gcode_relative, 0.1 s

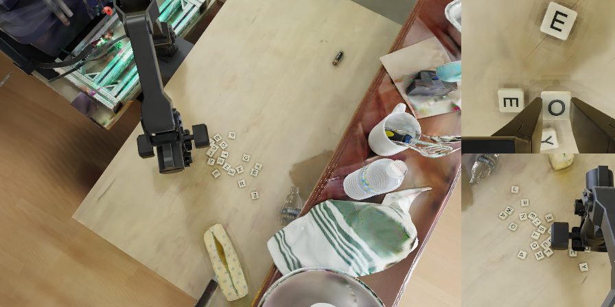R 222 -255 32, 0 1 -100, -75 -66 0, 16. Camera 470 -387 905, -12 21 -97, 86 51 1

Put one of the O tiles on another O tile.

G91 G1 X22.6 Y17.9 Z4.7 A-0.3 B-0.2 C6.2 S12.0
